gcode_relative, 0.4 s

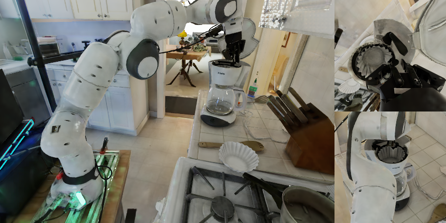R 685 389 310, 31 19 -93, 80 48 36, 31. Camera 330 -486 492, 1 88 -48, 100 -1 1

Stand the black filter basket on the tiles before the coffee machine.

G91 G1 X2.7 Y1.4 Z-8.9 A-0.4 B0.4 C0.2 S31.4
